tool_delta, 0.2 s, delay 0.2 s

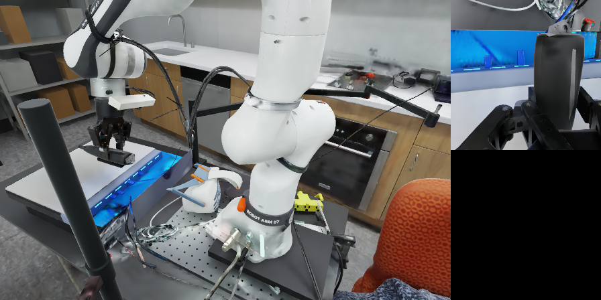R -335 412 644, -4 96 -28, -40 -27 -88, 47. Camera 634, 0 53 85, 100 0 0

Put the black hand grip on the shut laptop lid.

R447541512499500500459
